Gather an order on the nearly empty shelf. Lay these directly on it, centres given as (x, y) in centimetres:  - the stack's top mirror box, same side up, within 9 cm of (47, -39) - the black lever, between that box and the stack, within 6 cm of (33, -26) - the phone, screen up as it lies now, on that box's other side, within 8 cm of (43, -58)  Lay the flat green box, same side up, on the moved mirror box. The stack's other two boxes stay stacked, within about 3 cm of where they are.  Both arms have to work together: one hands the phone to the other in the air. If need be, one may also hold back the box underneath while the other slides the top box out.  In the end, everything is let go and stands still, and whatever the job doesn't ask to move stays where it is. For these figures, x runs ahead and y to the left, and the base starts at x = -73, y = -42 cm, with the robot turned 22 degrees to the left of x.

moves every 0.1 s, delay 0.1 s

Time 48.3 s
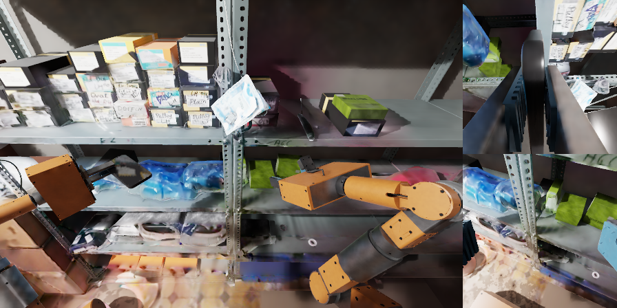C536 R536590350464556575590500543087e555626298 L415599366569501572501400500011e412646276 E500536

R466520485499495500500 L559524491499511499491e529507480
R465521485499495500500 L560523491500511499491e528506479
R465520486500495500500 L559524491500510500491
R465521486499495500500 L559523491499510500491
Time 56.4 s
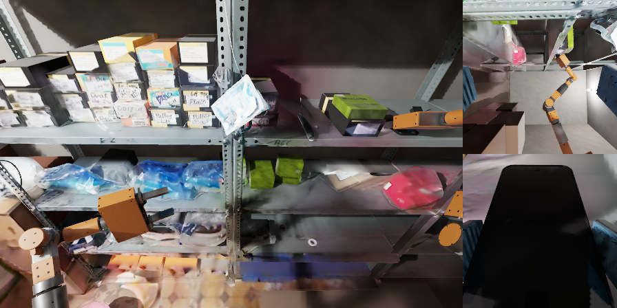C536 R655589424498556583600500502072e630604316 L454621353590500544500400500088e425652260 E500536

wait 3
R500501500500501500517
R500501500500501500517
R499500500500500500512
hold
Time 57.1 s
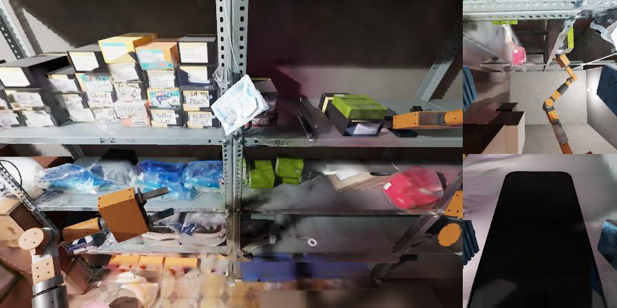C536 R655588424498556583600500502087e630604316 L454621353590500544500400500088e425652260 E500536

hold
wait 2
R501492496
R501483493
R500474477
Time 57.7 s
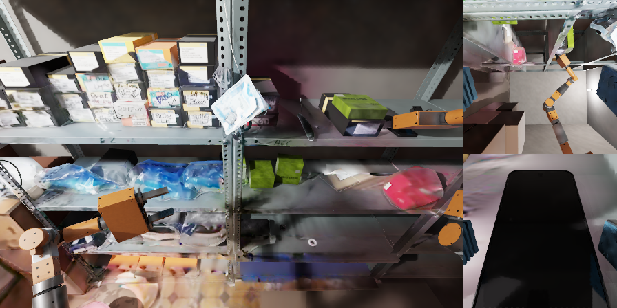C536 R655587423498557582600501502088e631603316 L454621353590500544500400500088e425652260 E500536

R500469461
R502473453
R502477449
R502483462
